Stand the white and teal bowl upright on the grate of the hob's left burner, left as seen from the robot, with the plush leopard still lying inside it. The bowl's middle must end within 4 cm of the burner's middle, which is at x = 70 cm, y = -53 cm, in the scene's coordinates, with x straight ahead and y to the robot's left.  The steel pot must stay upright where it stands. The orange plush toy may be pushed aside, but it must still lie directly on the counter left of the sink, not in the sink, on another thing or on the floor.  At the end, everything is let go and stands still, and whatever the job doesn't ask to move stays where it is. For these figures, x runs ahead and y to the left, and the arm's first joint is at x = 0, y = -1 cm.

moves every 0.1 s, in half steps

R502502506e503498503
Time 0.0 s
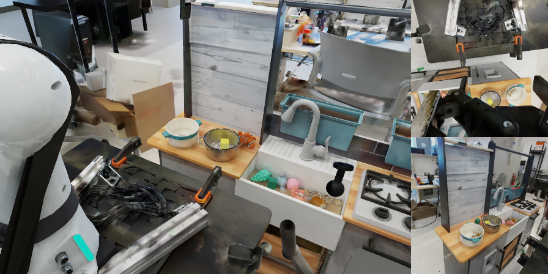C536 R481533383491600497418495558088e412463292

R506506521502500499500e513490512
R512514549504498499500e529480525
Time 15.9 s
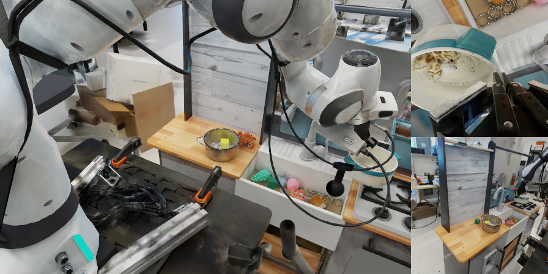C536 R609638421532592523442499582006e506516359

R578520491498494501494
R576524492497494499494
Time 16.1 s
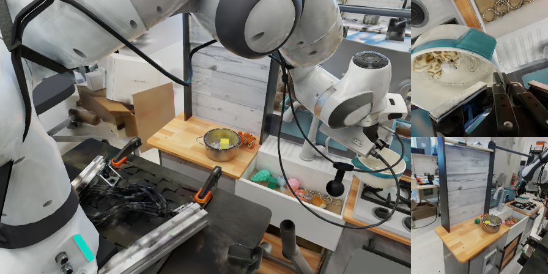C536 R614639420531592523442499582006e507521358

R573526495497494499494
R563532497497494499494
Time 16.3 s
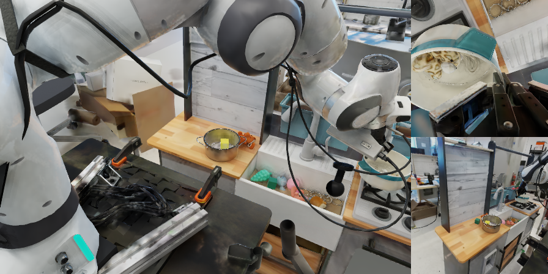C536 R618640419531592523442499582006e508526358

R551536500497494499494
R541536501497494499494
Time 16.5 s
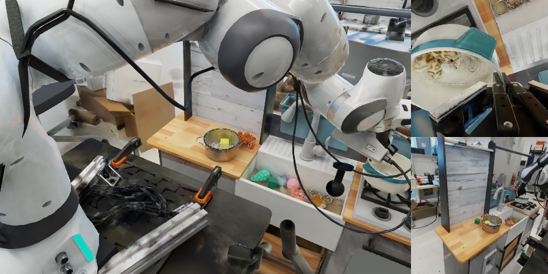C536 R621643418531592523442499582006e509532358

R534532500499494498494
R530526499499494498494
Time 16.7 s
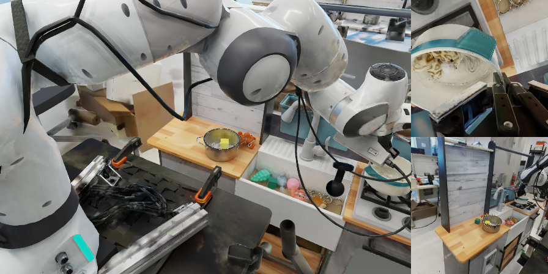C536 R623645419531592523442499581006e509536358

R523516500497494499494
R517514500497494499494
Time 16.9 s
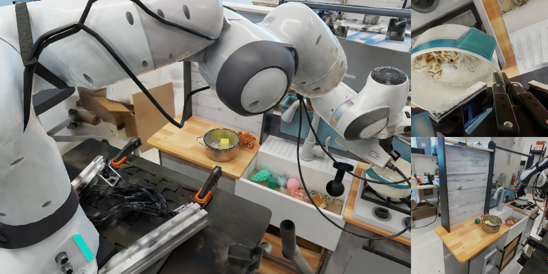C536 R625647418531592524442499581006e508540358

R513514499498494501494
R509516501498494501494
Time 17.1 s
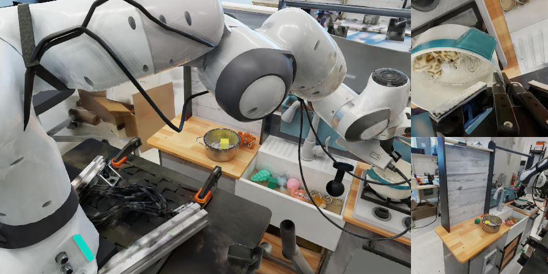C536 R625648418531592524442499581006e508542358

R506518500
R506514500
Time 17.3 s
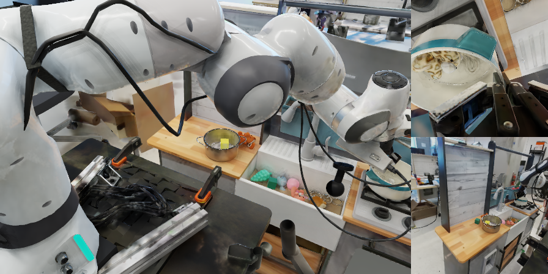C536 R625649419531592524442499581006e508544358

R504508499
R504502499
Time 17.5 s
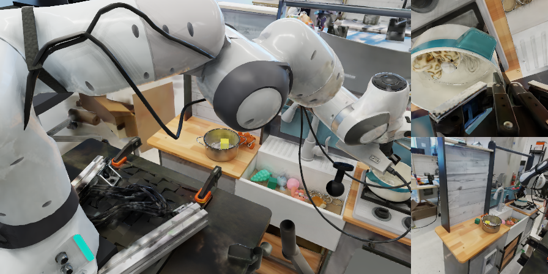C536 R626650418531592524442499581006e508546358

R502498499496496500494
R502498499496496500494
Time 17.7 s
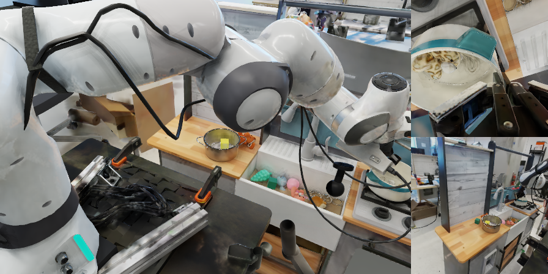C536 R626650418532592524442499581006e508546358

R502500499496494500494
R502500499496496500494
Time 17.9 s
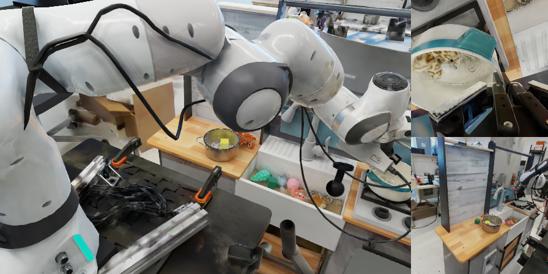C536 R626650418531592524441499581006e508546358

hold
R500500500498498501521
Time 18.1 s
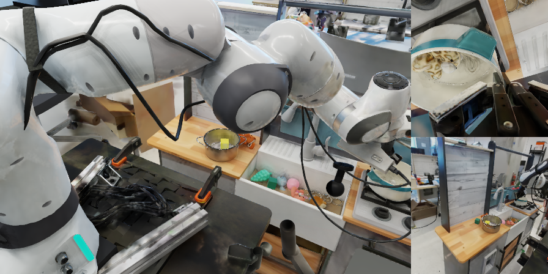C536 R626650418531592523440500580006e508547358

R498500501500498500521
R498500501500500500531
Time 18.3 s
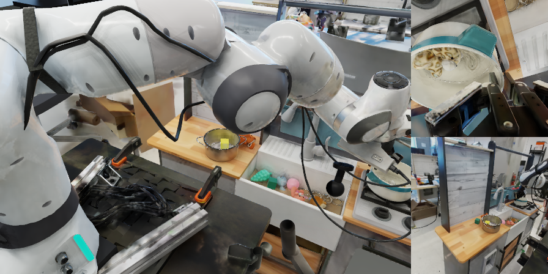C536 R626650419531592523440500580021e507547358

R497500499500500500521
R493488494500500500511
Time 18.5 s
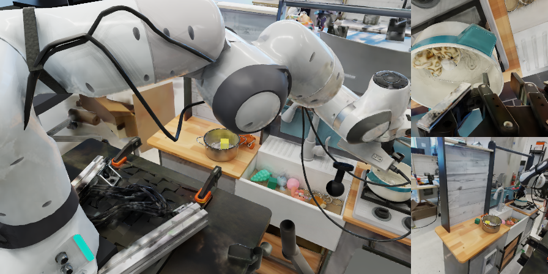C536 R626649419531592523440500580037e507547358

R490478491
R479448484
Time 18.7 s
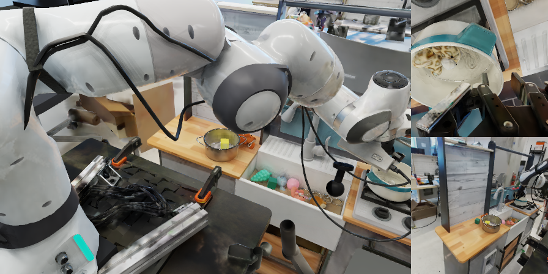C536 R626649419532592524440500580037e508546358

R470422477
R457398467499500503525
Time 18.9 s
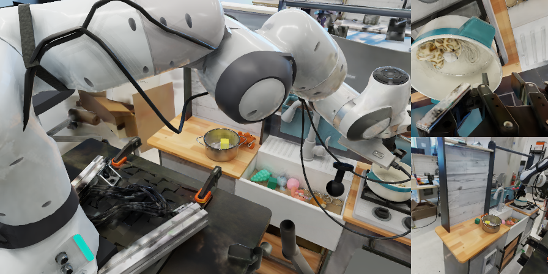C536 R627644419533591524440501580039e509540357

R444384459498500505525
R436388456498500507540
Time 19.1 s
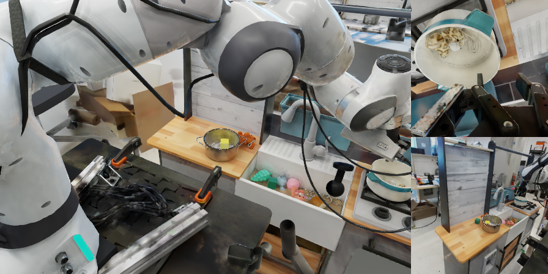C536 R626637418533591524439501579055e509530356

R432400456498502507534
R437426460498502507529
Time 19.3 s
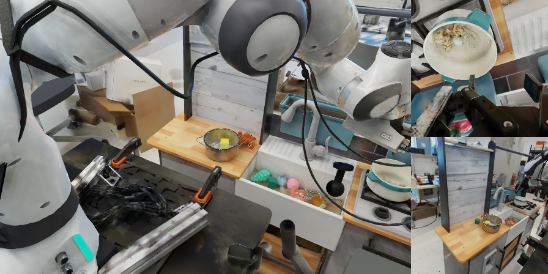C536 R624629416532592524439501579075e509521355

R444450466500502504518
R453472473500502504509
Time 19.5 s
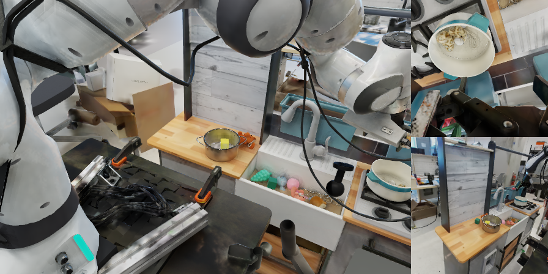C536 R622626415532592523439501579089e508516354

R462486478
R469492480
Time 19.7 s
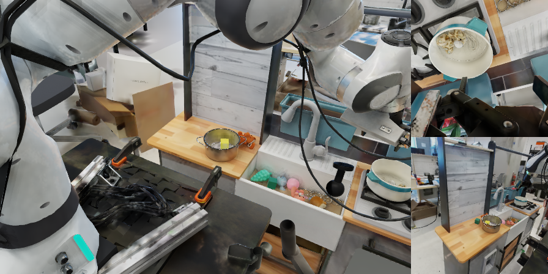C536 R620626414531592523439501579089e508514354

R476492483
R481490484
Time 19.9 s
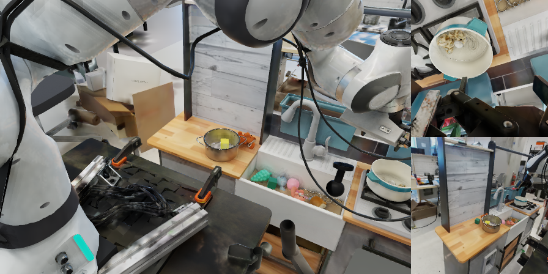C536 R620625414532592523439501579089e508513353

R479494484
R476504488
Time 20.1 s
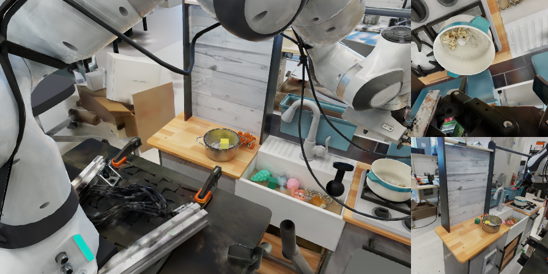C536 R620622413533592523439501579089e507511353

R474514493
R480518497
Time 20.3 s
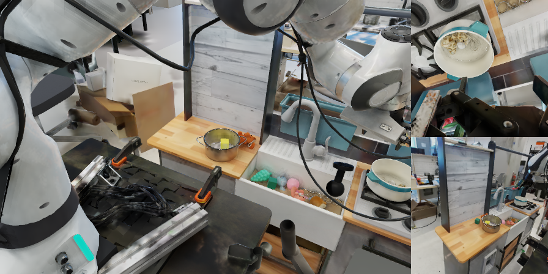C536 R618623412531592523440501580089e507509352

R487516501
R496510501
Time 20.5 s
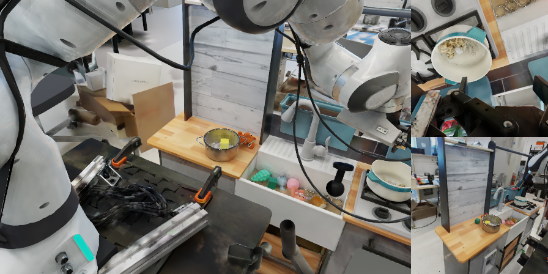C536 R617624412530592523440500580089e507509352

R503502503
R508498503
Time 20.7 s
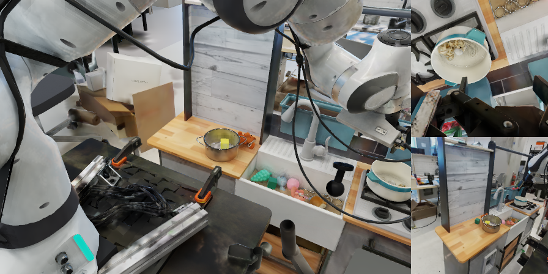C536 R617625412530592523440500580089e507509352

R508498503
R508498503
R508498503
R505500502
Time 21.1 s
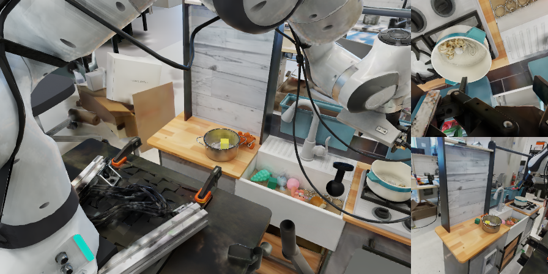C536 R617624412531592523440500580089e507509352

R505502502
R503504501
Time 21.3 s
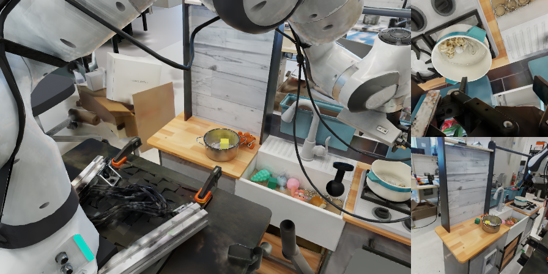C536 R617624412531592523440500580089e507509352

R503504501
R501504502
R501506502
R501506502
R501506502
R503504501
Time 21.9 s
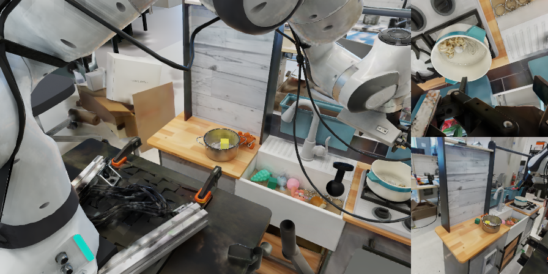C536 R617624412531592523440500580089e507509352

hold
hold
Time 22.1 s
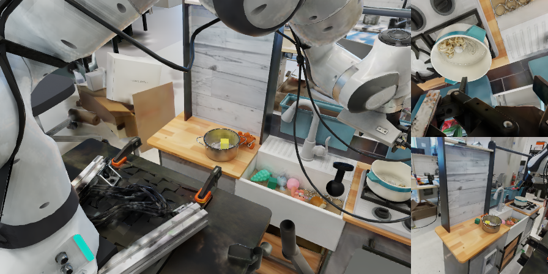C536 R617624412531592523440500580089e507510352

hold
hold
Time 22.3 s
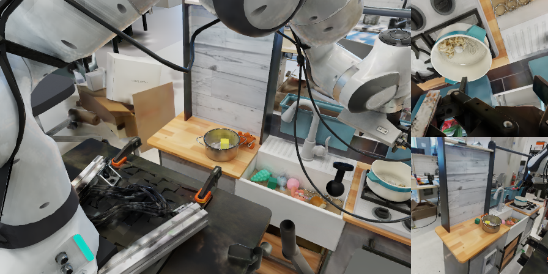C536 R618624412531592523440500580089e507510352

hold
hold
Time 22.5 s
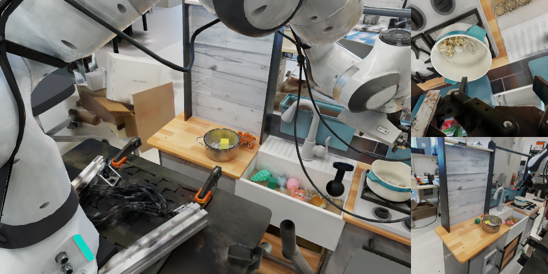C536 R618624412531592523440500580089e507510352

hold
hold
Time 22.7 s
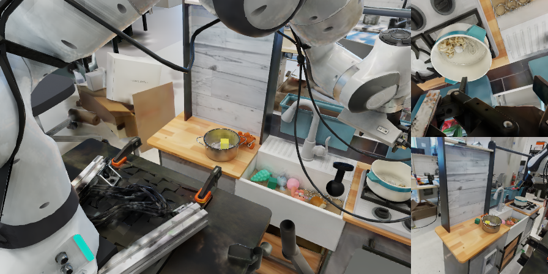C536 R618624412531592523440500580089e507510352

hold
hold
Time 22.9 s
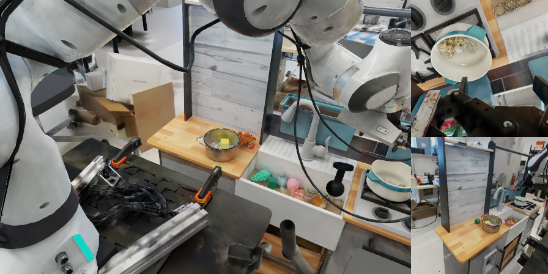C536 R618624412531592523440500580089e507510352

hold
hold
